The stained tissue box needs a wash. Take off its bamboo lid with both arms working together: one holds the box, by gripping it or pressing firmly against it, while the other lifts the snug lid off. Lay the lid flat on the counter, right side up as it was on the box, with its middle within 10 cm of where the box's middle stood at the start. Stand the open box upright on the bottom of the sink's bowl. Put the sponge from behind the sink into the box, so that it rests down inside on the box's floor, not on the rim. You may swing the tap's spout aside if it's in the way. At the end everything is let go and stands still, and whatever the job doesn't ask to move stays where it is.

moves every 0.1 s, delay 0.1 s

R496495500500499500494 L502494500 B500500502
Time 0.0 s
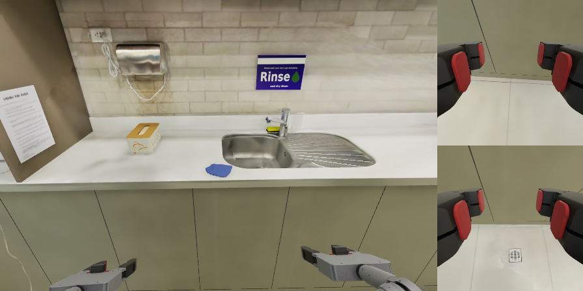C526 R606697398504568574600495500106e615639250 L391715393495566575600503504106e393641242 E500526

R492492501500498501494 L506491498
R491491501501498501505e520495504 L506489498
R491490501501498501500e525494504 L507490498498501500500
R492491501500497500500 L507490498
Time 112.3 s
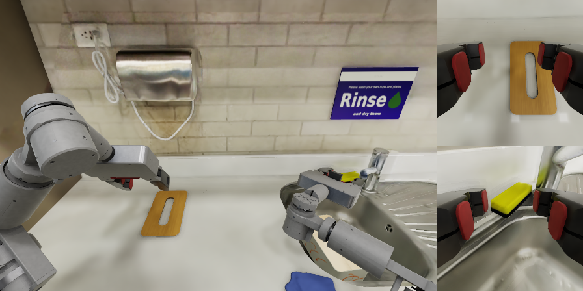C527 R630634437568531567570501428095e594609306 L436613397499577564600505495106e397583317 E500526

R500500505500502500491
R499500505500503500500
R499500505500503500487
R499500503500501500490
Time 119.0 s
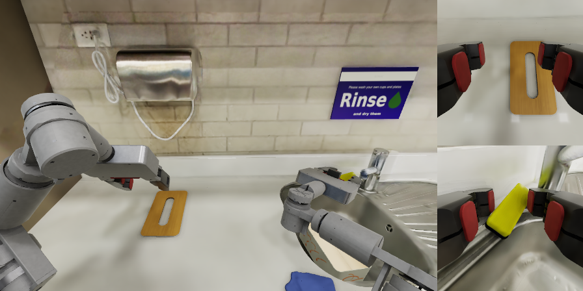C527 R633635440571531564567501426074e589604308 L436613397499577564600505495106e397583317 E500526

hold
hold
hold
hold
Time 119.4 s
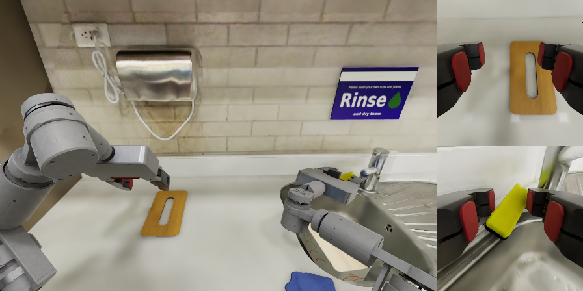C527 R633635440571531564567501426071e589604308 L436613397499577564600505495106e397583317 E500526

hold
hold
hold
hold
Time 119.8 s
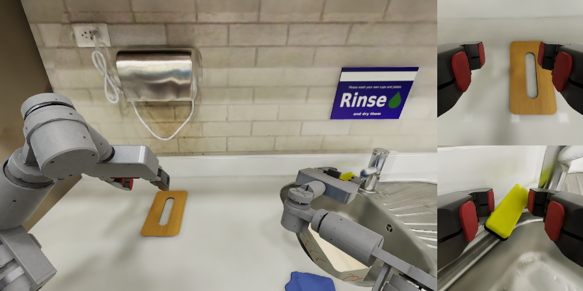C527 R633635440571531564567501426074e589604308 L436613397499577564600505495106e397583317 E500526

hold
hold
hold
hold
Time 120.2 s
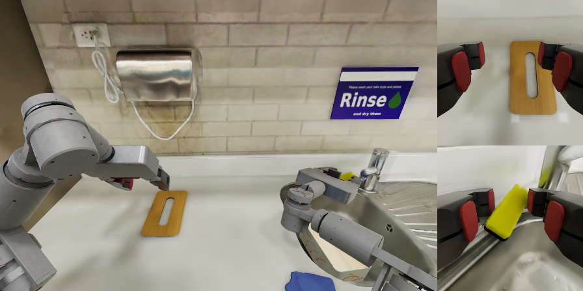C527 R633635440571531564567501426074e589604308 L436613397499577564600505495106e397583317 E500526

hold
hold
hold
hold
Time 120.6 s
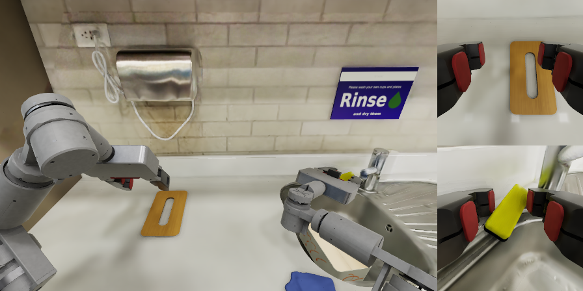C527 R633635440571531564567501426071e589604308 L436613397499577564600505495106e397583317 E500526

hold
hold
hold
hold
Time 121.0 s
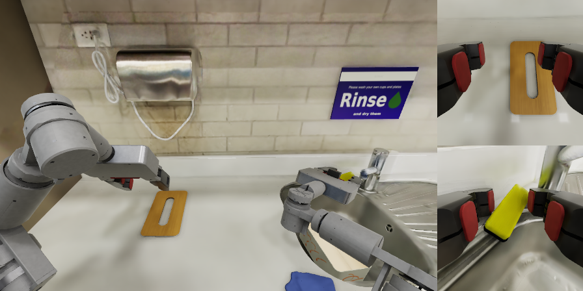C527 R633635440571531564567501426074e589604308 L436613397499577564600505495106e397583317 E500526

hold
hold
hold
R497499499501500500508
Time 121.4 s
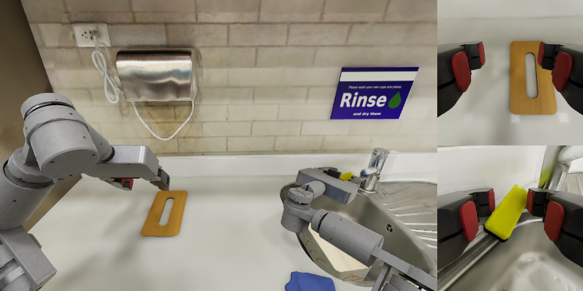C527 R633635440571531564567501426073e589604308 L436613397499577564600505495106e397583317 E500526

R495499497502501501508
R495499497
R496500498
R496500498501500501510
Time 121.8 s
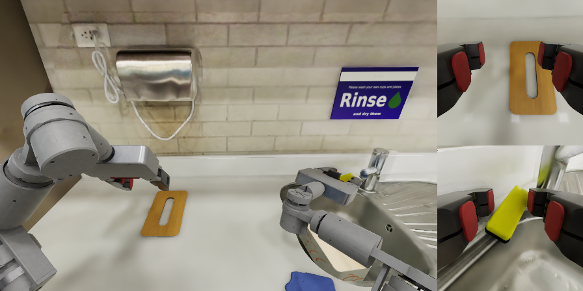C527 R632635439571531563566503425078e588604308 L436613397499577564600505495106e397583317 E500526

R496499497501501501506
R497500497501501501500
R497500498
R496499499501500501505
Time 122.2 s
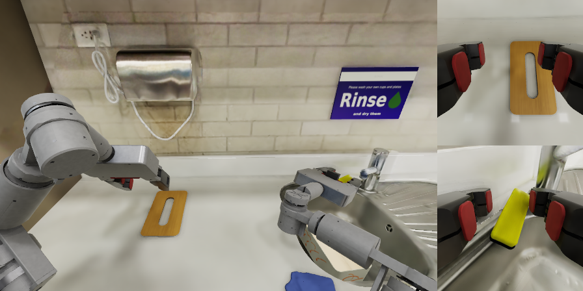C527 R631635438571531563565504424084e588605308 L436613397499577564600505495106e397583317 E500526

R497499498
R498501498503502503500
R499502499506503505500
R498502499507503505506
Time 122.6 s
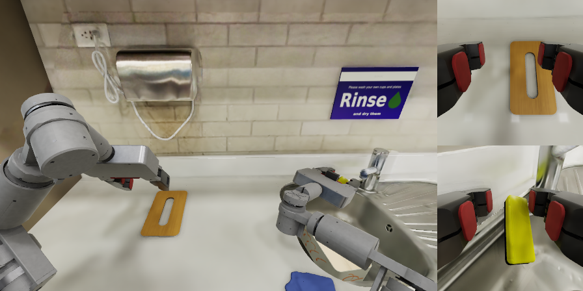C527 R630635437571531563564509423083e587605308 L436613397499577564600505495106e397583317 E500526

R498500499504502503500
R498502499504502503500
R498502499506502505505e502498501
R498502499506503506505e503498501
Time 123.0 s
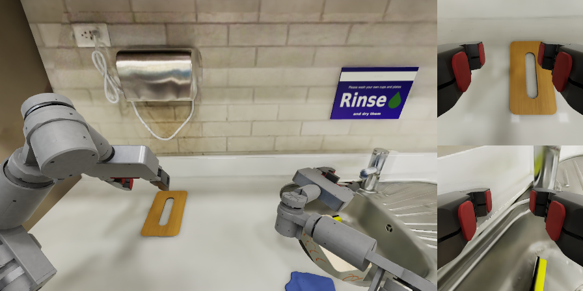C527 R629636437571531563560520422084e586605307 L436613397499577564600505495106e397583317 E500526

R499502499503502503500
hold
hold
R500500500500500500492
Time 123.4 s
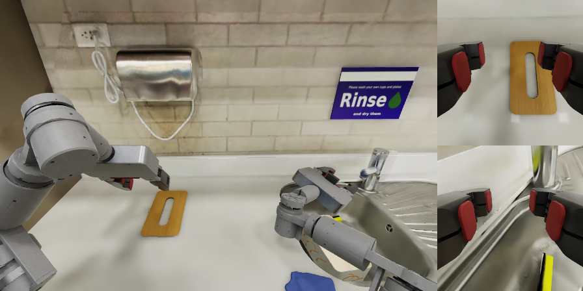C527 R629637437572531563557525422084e586604308 L436613397499577564600505495106e397583317 E500526

R500500500500500500492
R500500500500500500492
R500499500500500500492
R500499500500500500492
